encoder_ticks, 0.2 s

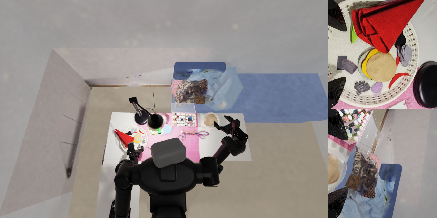R joints 3 -7 -46 -129 31 46 92, 385 -435 240, 76 33 -56, 40 -92 1, 92. L joints 55 8 9 -145 34 54 25, 183 277 19, 49 10 -87, 20 -98 0, 91. Camera 80 8 1394, 32 0 -95, -2 -100 -1
2079,1973,1526,575,2404,2576,3100,92,2669,2136,2156,394,2431,2662,2329,91

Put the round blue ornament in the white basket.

2079,1973,1526,575,2404,2576,3100,92,2694,2195,2127,370,2430,2621,2320,91
